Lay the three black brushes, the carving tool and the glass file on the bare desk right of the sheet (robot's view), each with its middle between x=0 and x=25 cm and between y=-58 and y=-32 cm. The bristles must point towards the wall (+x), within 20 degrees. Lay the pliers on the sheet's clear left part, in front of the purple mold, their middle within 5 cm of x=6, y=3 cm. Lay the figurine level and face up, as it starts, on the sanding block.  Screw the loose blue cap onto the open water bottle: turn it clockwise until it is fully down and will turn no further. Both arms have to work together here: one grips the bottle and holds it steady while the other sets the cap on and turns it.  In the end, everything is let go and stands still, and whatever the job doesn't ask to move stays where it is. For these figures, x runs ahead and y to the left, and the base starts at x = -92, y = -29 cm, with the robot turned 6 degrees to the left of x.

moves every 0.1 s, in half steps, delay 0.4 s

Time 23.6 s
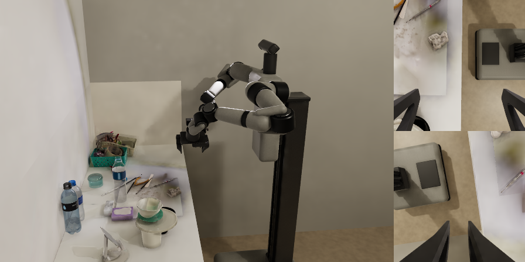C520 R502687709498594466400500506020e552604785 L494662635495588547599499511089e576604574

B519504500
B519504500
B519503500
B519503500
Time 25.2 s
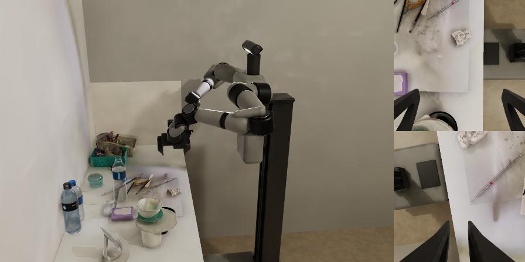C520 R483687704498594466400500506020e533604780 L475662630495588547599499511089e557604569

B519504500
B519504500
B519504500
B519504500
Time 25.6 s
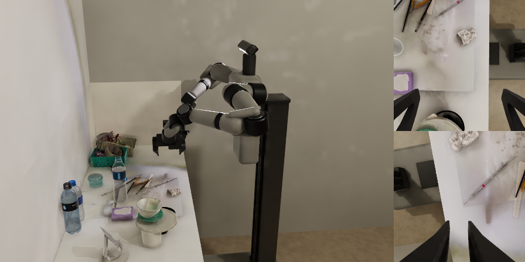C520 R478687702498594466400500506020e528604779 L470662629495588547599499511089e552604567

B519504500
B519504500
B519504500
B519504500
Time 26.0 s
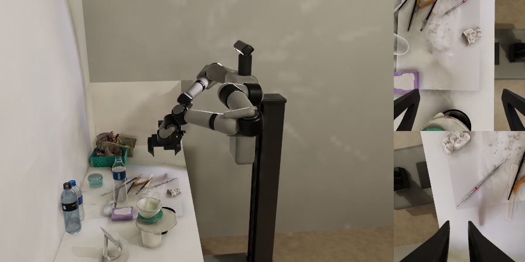C520 R473687701498594466400500506020e523604778 L465662628495588547599499511089e547604566

B519504500
B519503500
B520503500
B520503500
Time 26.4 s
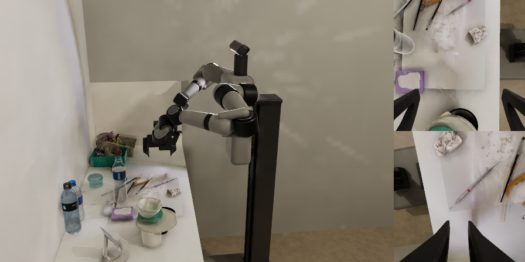C520 R468687700498594466400500506020e518604776 L460662626495588547599499511089e542604565

B520504500
B519504500
B519504500
B519504500
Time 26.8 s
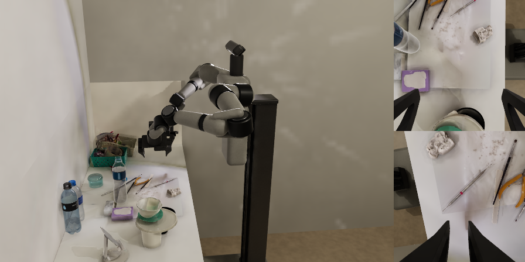C520 R463687699498594466400500506020e513604775 L455662625495588547599499511089e537604563

B519504500
B519504500
B519504500
B519504500
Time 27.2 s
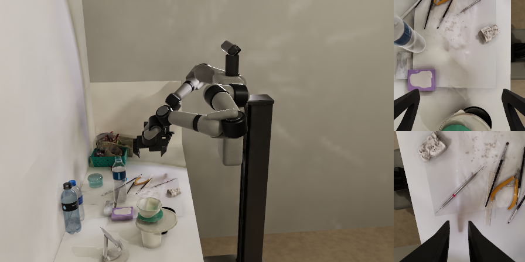C520 R458687697498594466400500506020e508604774 L450662624495588547599499511089e532604562

B519504500
B519504500
B519504500
B519504500
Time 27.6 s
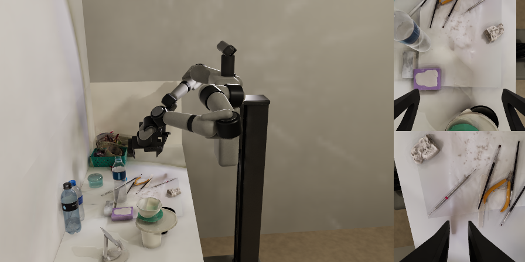C520 R453687696498594466400500506020e503604773 L446662623495588547599499511089e528604561

B519504500
B519504500
B519504500
B519504500
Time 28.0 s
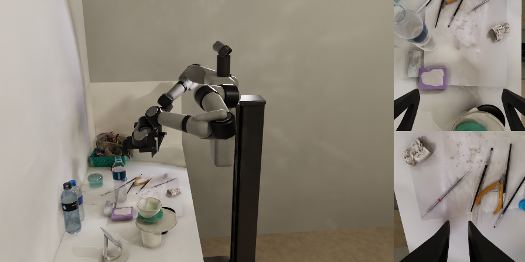C520 R448687695498594466400500506020e498604771 L441662621495588547599499511089e523604560

B519504500
B519504500
B519504500
B520504500
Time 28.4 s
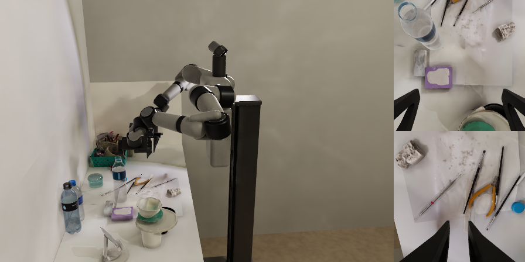C520 R444687693498594466400500506020e494604770 L436662620495588547599499511089e518604558

B520504500
B520504500
B514503500
B509502500
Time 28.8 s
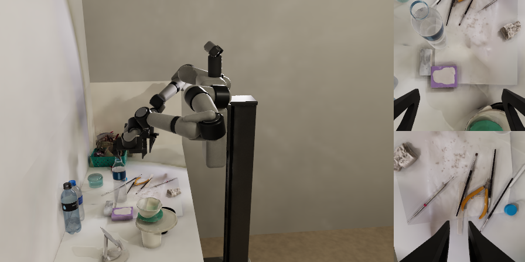C520 R439687692498594466400500506020e489604769 L431662619495588547599499511089e513604557

hold
hold
hold
hold
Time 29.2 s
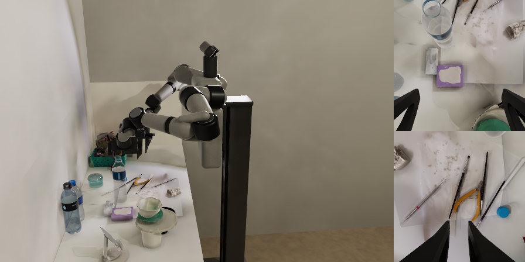C520 R434687691498594466400500506020e484604768 L426662618495588547599499511089e508604556

R500506496502480500500 L514518516500512500485
R499514494504462502500 L531536532502522500485
R501524490505442505500 L556560555504534496492
R501530488507428505500e482508486 L571574567507542495500e503542508
R502530486507422505500e474512481 L578582573507546495500e502552514
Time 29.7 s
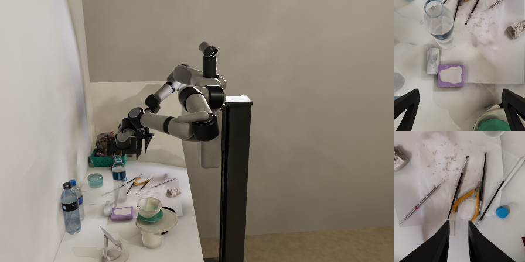C520 R433687691498594467400499503020e483604767 L426662617495588547599500510086e508605556

R489524487507422509500 L573580569506546499500
R486522484507422513500 L567576568506546501500
R496530483507422509500 L578582575507546495500
R498530484505420509500 L576582575507548495500e490568537
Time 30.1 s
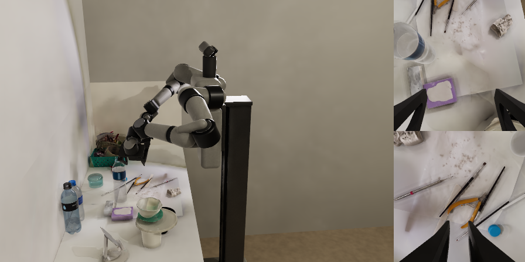C520 R435693689510595472408498461020e481607766 L437675628508587549599499486073e508613557

R496530483505420509500 L572580575506548497500e483560540
R494528483503420510500 L567578568504546498500
R492528483501422510500 L560574569504546500500
R490528483501422510500 L563576566504542496500
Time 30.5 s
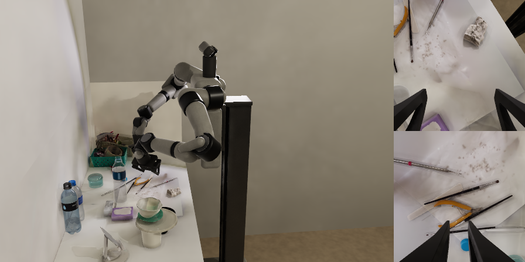C520 R434699686516597484445496417020e476614761 L452691642525585546589499454073e509627563

R490528481501422512500 L563578566505538495500e473550555
R493526477497422512500 L536564540502524498500e473528539
R495528475495420509500 L512548521502514502500
R494530479495420509500 L489522507
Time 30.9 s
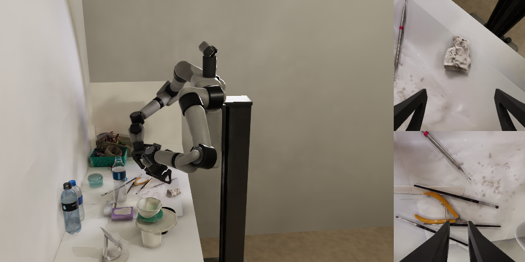C520 R434706684516599496500496400020e470622754 L465708655540583538569499428073e506639571

R497532475493422507500 L495508505
R509542475493426505500 L496498504
R518546468492428503500e453434474 L496498504e486488496
R509544475492440503500e425382473 Le484486496
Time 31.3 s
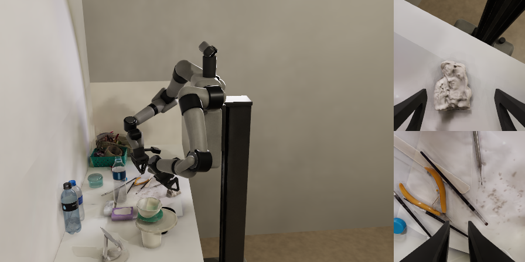C520 R431712683506600503555499417020e465629745 L474720662549581532557498418073e503646579

R471534503497452510500e424384463
R452508517502478514500
R468492500501496508500
R497494488
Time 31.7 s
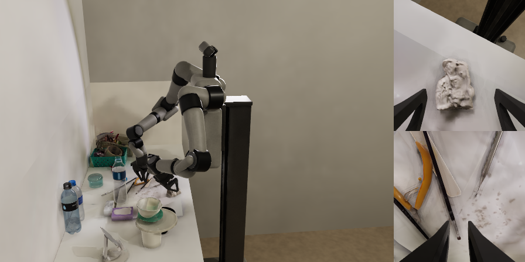C520 R437722676505600499586495450020e464635737 L473721662548582532556499417073e502646579

R503498492
R504500498
R504500498
R504500498
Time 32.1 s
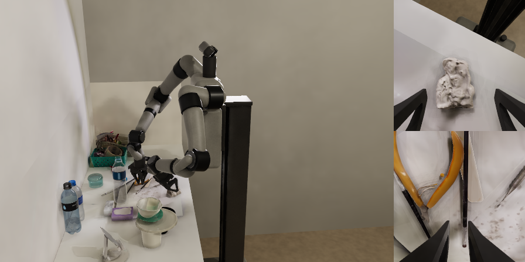C520 R431724679499600501593501463020e455622733 L473721662547582532557499418073e501646579

hold
hold
hold
hold
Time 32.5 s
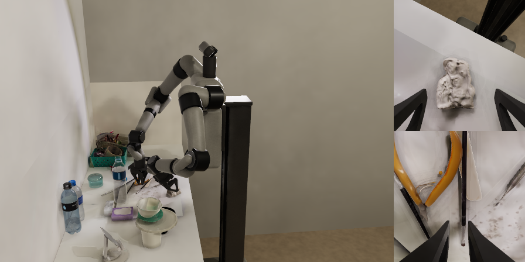C520 R431724678500600501593501463020e455622733 L473721662547582532557499418073e501645579

R500502496
R501508492
R501510488500498502500
R499508492e486480480
R494510497e482472478
R488508497
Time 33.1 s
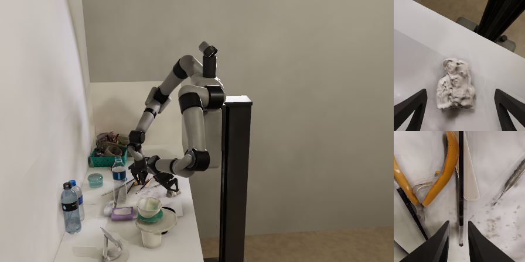C520 R432725678500600500593500463020e455622732 L473721662548582532557499418073e501645579

R481504494
R493506495
R492508499e486478480
R494510501e485474476
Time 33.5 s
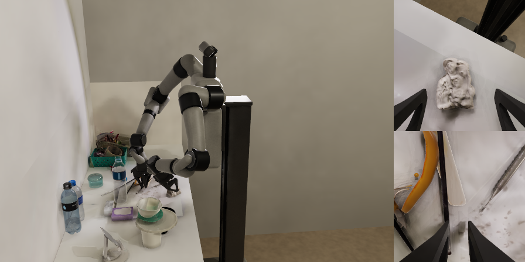C520 R434728676502600500593498464020e453621729 L473721662548582532557499418073e501645579

R490506501
R486506500
R500500500500500500500
R500500500
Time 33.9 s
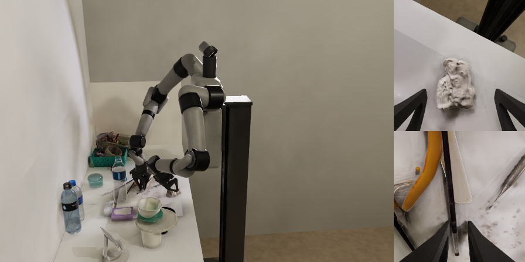C520 R434730675501600500593499464020e452620727 L473721662548582532557499418073e501645579

hold
hold
R498500502500500500480
R498500502500500500480
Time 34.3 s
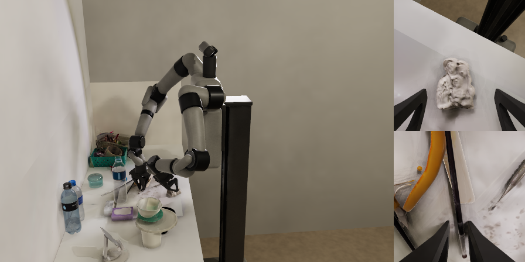C520 R433730675501600500593499463020e451619725 L473721662548582532557499418073e501645579

R500500500500500500492
hold
hold
hold
hold
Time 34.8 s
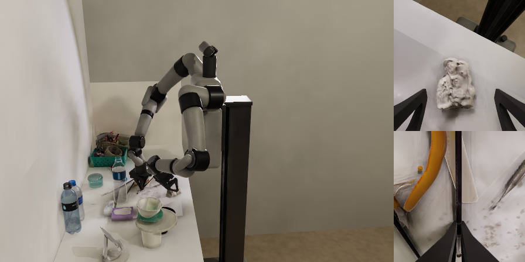C520 R433730675501600500593499463004e451619725 L473721662548582532557499418073e501645579

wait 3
R500470504 L501512506500498500500
R501442508500502500496 L500526514500494500500
R498436552502516502496 L501534512
R493448598504532504496e521430575 L503536506
R498472637504544502496e538436587 L500526502
R497484645504546502496 L500512502
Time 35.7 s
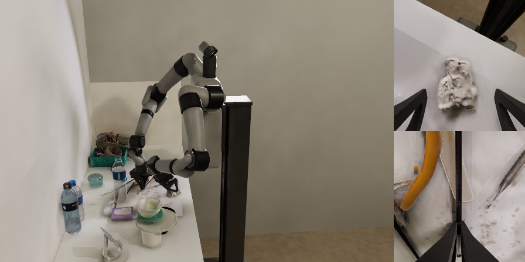C520 R434728675502600499593498463004e451617727 L472722663547582533558499418073e500646580

R503494645502546502496 L496504500502502502460
R509496642502548502496 L496502498500502502460
R511498644502548500496 L496502498500500502460
R515500643500548498496 L496500498500500502460
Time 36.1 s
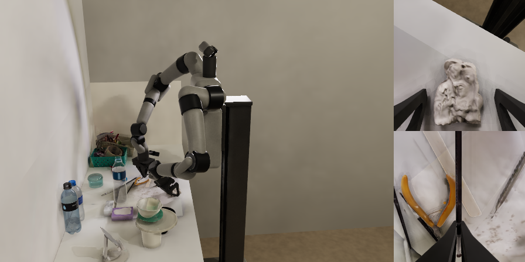C520 R434719692501600500583499444004e456606739 L473728664548581533560498420073e501649582

R514500639500548500496 L496500498500500502460
R511498644502550500496 L496500498500500502460
R508498636500546500496
R507502628500544500496
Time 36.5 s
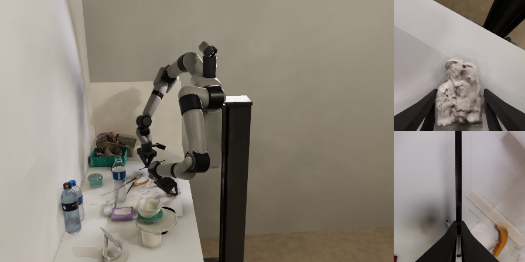C520 R436719719500600500561500421004e466599752 L473728664547581534559499419049e501649583

R509514610500538500496
R509524596498534500496
R508538555498520500496
R505546523500510500496
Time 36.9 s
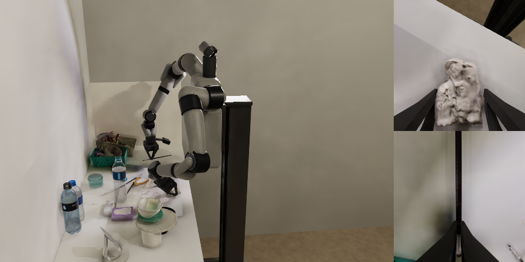C520 R438720746500600500532500405004e474596759 L473728665547582534559499419049e501649583

R501536492
R496520485
R495504495498500502514
R492498503500500502514
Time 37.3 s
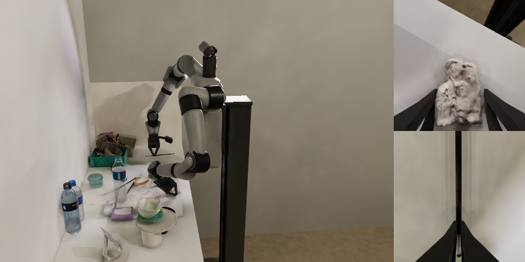C520 R439725765500600502512502401004e475600760 L473728665547582534559499419049e501649583

R492494503500500502512
R494494503
R494494501
R494494499
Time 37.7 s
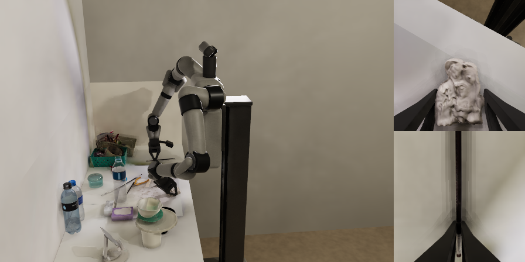C520 R440730762501600500512500401011e474604759 L473728665547582534559499419049e501649583

R494496499
hold
hold
hold
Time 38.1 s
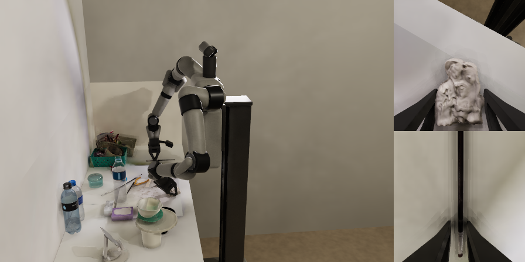C520 R440730762500600500512500401017e474604759 L473728665547582534559499419049e501649583

hold
R503468492500498500500 L500470498
R504438486500496500500 L498440498
R513436441500486500505 L477432473498488498490
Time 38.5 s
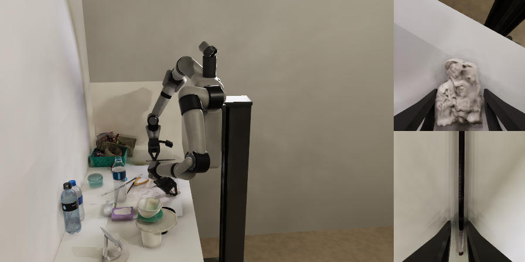C520 R439730763500600500512500401017e474603759 L473728665547582534559499419049e501649582

R524454402502476500505 L456440446498478496490
R536480363498468498500 L429464417496466496490
R539494357498468498500 L414480406496460498490
R536498363500468500500 L410490405498458498490
R534496361500466500500 L409494403498456498490
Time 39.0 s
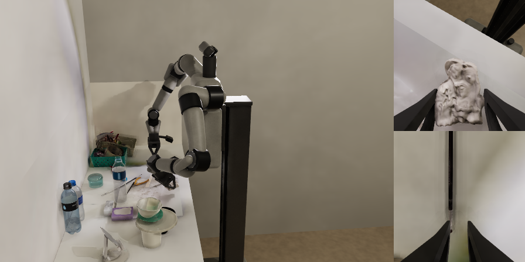C520 R441720756499600501519501402020e477596761 L469718663544581538563501422049e501645578

R536496359500464500500 L403496402498450498490
R536498359500464500500 L398494408498448498490
R536502363500466498500 L393494419500442498490
R537508367500468498500 L385494428500436498490
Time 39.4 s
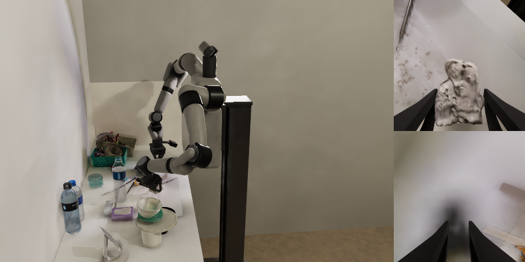C520 R449719728500600499540499408021e475595759 L451714645533582547582500442049e502637571

R531524405500478498500 L382494454502428498490
R527536441498488496500 L380492478504422498490
R516526482 L397502506504432498490
R506510501 L409512523504442498490
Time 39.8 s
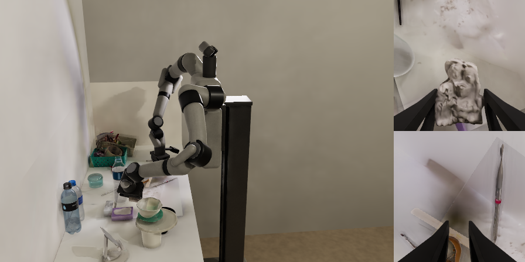C520 R454719702498600500560501420021e468602753 L430714626513583555598500478049e501635569

R500500502 L443524536504466498490
R498500504 L467526540504486500490
L489518525
L499506512
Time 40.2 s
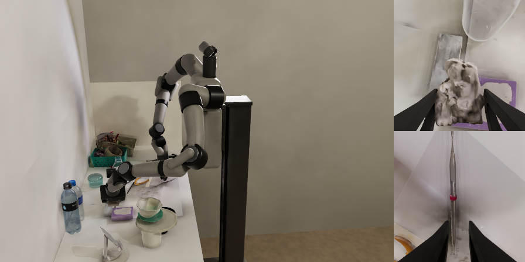C520 R459724690501600498566497425021e463610748 L407715620484583554596500529049e498640573

R498500504 L503498508
L501498506
L501498506
L503498506
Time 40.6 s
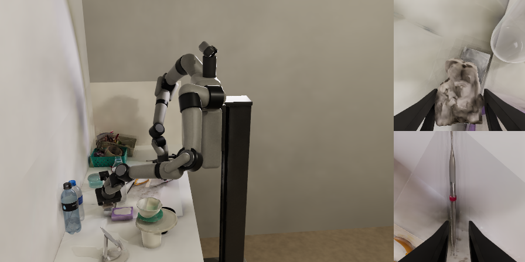C520 R459724690501600498566498425021e463610748 L401719624477582552592500540049e494646580

L503498506
L502498504
hold
hold
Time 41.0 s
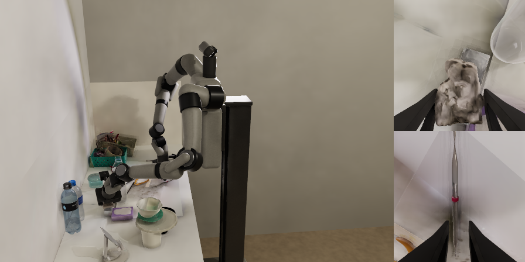C520 R459724690501600499566498425021e463610748 L401719624477582553592500540049e494646580

R498504500
R494508499502500502500
R494512499
R500508496
R502510496
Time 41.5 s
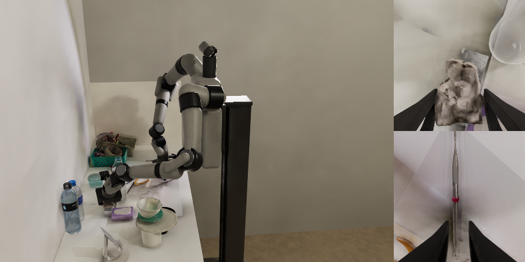C520 R458724691501600499566499425021e463610748 L401719625478582553592500540049e494646580

R501510494
R501512494
R503510494
R505508495
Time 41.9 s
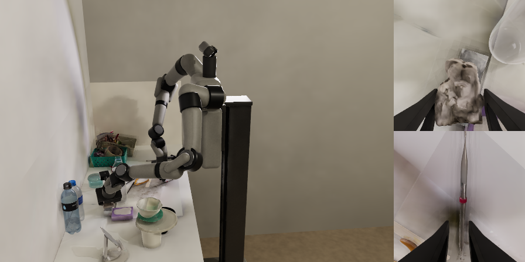C520 R457726691499600501567501425021e463611747 L401719625478582553592500540049e494646580

R505506493
R505506491
R503506492
R503508492
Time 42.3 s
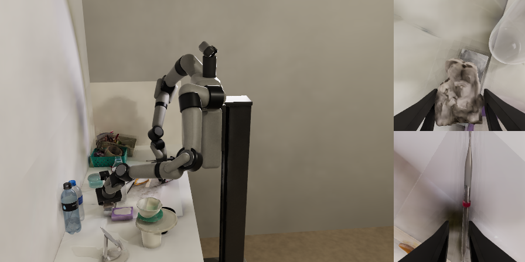C520 R456728692499600502567502426021e462612746 L401719625478582553592500540049e494646580

R503508492
R500500500500500500500
hold
hold
